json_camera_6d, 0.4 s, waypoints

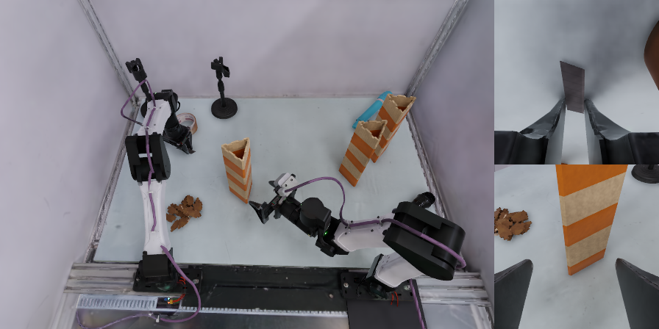R 45 84 912, -73 -53 44, 68 -64 36, 85. L -229 -60 1174, 5 52 85, 45 -77 45, 17. Camera 963, -4 -53 -85
{"right": {"position": [0.045, 0.084, 0.912], "rotation": [-0.086, -0.559, -0.824, 0.683, -0.635, 0.360], "gripper": 0.085}, "left": {"position": [-0.229, -0.060, 1.174], "rotation": [-0.889, -0.366, 0.274, 0.455, -0.769, 0.449], "gripper": 0.017}}

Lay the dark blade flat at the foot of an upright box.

{"right": {"position": [0.045, 0.084, 0.912], "rotation": [-0.083, -0.558, -0.825, 0.683, -0.635, 0.360], "gripper": 0.086}, "left": {"position": [-0.212, -0.053, 1.131], "rotation": [-0.861, -0.413, 0.297, 0.503, -0.777, 0.378], "gripper": 0.010}}
